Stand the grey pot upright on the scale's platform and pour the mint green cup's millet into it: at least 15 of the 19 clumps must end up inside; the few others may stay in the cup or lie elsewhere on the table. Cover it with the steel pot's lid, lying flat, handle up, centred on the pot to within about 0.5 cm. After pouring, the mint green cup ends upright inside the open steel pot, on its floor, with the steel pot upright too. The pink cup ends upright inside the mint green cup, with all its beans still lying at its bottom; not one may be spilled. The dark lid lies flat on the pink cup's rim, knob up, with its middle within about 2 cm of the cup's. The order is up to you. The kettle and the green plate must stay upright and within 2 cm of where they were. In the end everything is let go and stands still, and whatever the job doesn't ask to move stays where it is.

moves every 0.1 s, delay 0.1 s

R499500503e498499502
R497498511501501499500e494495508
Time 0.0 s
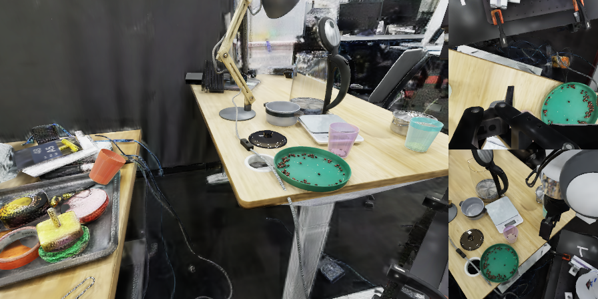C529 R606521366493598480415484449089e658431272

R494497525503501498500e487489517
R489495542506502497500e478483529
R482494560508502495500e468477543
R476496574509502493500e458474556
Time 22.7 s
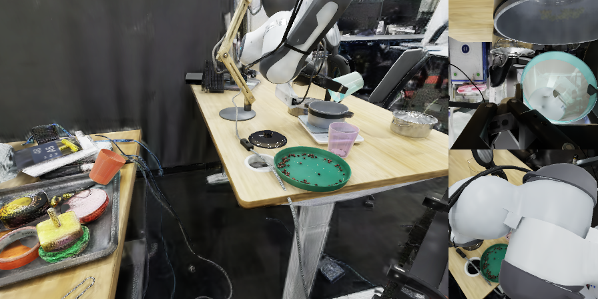C529 R594551444592536513486500599072e580461348

R499504502
R499503500
hold
hold
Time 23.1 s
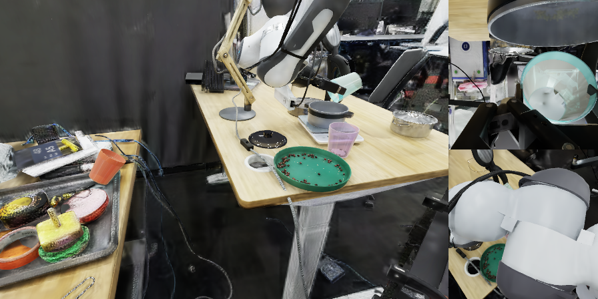C529 R593552445593535513486500599072e579462349

hold
hold
R500499498
R500500498
R500500498
R500500498
R501500498
R501500498
R501500498
R500500498
R500500498
R500500498
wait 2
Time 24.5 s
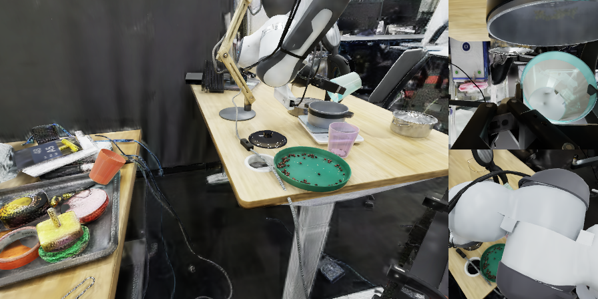C529 R593552445593535513487499599072e579462349

hold
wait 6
R501501501499499503490
R502501501499499506490
R505502502498499514490
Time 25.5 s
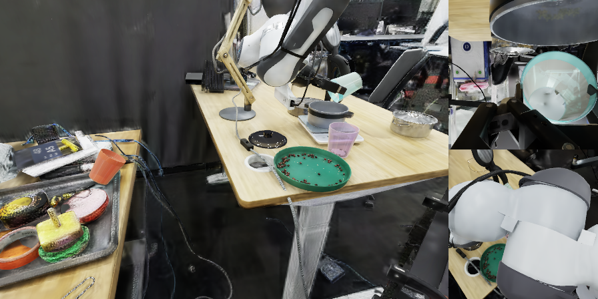C529 R593552444593536512487500599072e580460348

R507503503497499522490
R511501504495499531490
R514498504494499537490
R514488502494499537490
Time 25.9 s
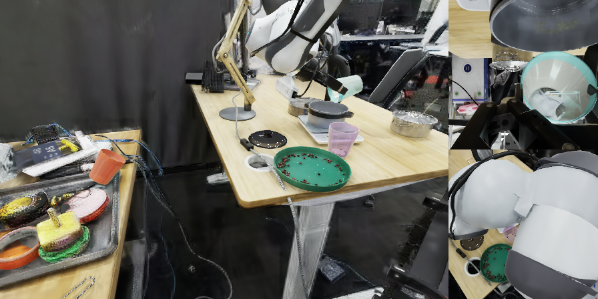C529 R596552446579560510487500599072e590450346

R511479499495498534490
R509477494495494533490
R507480490495489533490
R510489485493482535490
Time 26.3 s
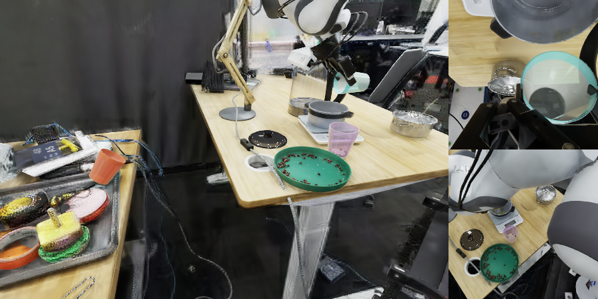C529 R599546446559581508484501599072e603438342

R514497482491477537490
R518504479489473538490
R521508479488471538490
R520512480487471534490
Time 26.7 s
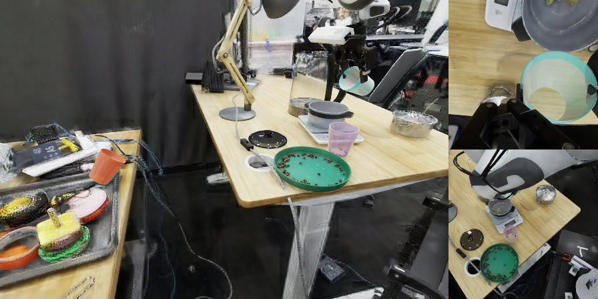C529 R604546440522597505461504592072e617430335

R514510487491478525490
R513512490490477524490
R512516490486474524490
R516520487481470526490
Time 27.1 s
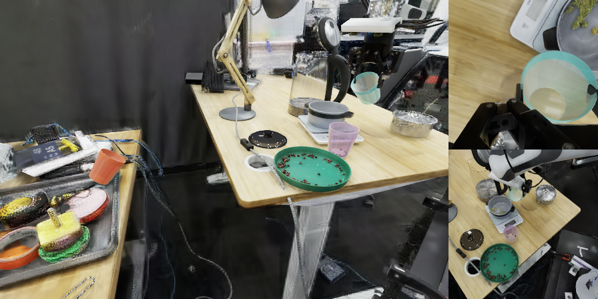C529 R610550432491599491437501578072e625429335

R522524488476468525490
R523527493473467524490
R522531497471468522490
R521536499470468520490
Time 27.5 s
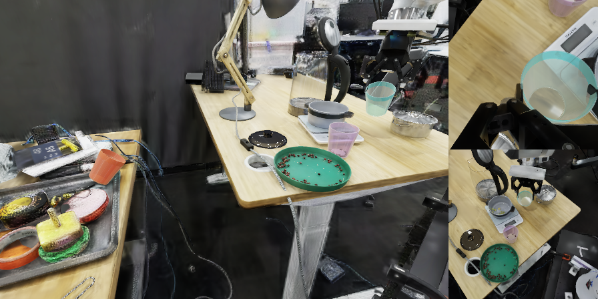C529 R617555423476588460415501553072e627436347

R518539503472473516490
R516541505475476512490
R513539509483484507490
R512535511489489503490
